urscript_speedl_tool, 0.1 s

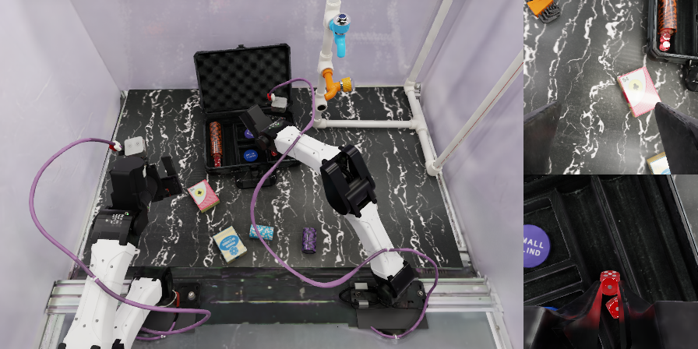R 24 898 665, 19 66 73, 97 -2 -23, 16. L -285 748 425, -9 53 84, 97 -13 19, 91. Camera 954, -2 86 51, 100 2 0

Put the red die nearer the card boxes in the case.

speedl(in_tool([-0.020, 0.002, 0.019, 0.02, 0.04, 0.03]), a=5) # right
rq_move(255) # right
speedl(in_tool([0.000, 0.000, 0.000, 0.00, 0.00, 0.00]), a=5) # left
rq_move(0) # left
